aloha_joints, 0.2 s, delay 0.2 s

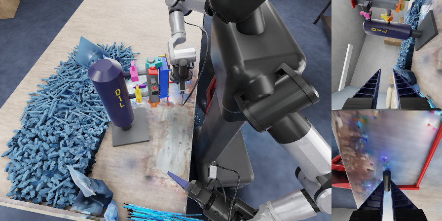R joints -59 -65 97 -132 -47 78 -86, 156 -269 15, -7 -17 -98, 100 -1 -7, 18. L joints 37 40 8 -96 -12 -65 123, 253 310 216, 77 -63 12, -1 -19 -98, 33. Camera 278 469 887, -3 -53 -85, -100 5 0
[0.643, 0.707, 0.141, -1.673, -0.215, -1.142, 2.154, 0.32, -1.038, -1.132, 1.694, -2.311, -0.827, 1.365, -1.505, 0.17]

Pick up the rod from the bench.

[0.643, 0.707, 0.141, -1.673, -0.215, -1.142, 2.154, 0.32, -1.038, -1.132, 1.694, -2.310, -0.827, 1.365, -1.505, 0.32]
